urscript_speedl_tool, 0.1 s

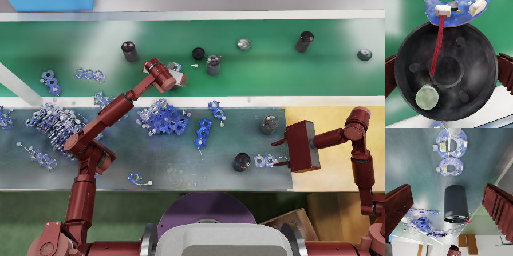R 296 1027 259, -52 86 0, 1 0 -100, 70. L -103 1073 604, 13 93 35, 94 0 -35, 84. Camera 1126, -1 94 33, 100 2 0

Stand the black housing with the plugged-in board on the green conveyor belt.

speedl(in_tool([0.000, 0.000, 0.000, 0.00, 0.00, 0.00]), a=5) # right
rq_move(66) # right
speedl(in_tool([0.000, 0.004, -0.116, 0.00, 0.00, 0.00]), a=5) # left
rq_move(23) # left
